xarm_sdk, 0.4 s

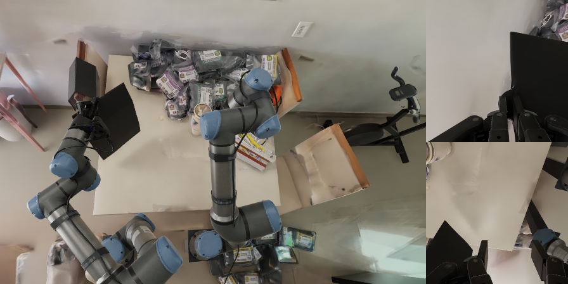R 409 -204 622, -6 24 -97, -97 -23 1, 48. L 538 250 576, 94 -14 -30, -33 -33 -88, 9. Camera 1 -10 1494, 37 -19 -91, -7 -98 17
right.set_servo_cartesian([409.1, -204.2, 621.9, 179.6, 14.5, -77.1])
right.set_gripper_position(468)
left.set_servo_cartesian([537.9, 250.4, 575.6, -108.9, -21.3, -91.7])
left.set_gripper_position(91)

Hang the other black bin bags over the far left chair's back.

right.set_servo_cartesian([409.2, -204.2, 621.8, 179.6, 14.5, -77.1])
right.set_gripper_position(465)
left.set_servo_cartesian([605.5, 294.8, 592.7, -114.2, -26.9, -81.7])
left.set_gripper_position(0)
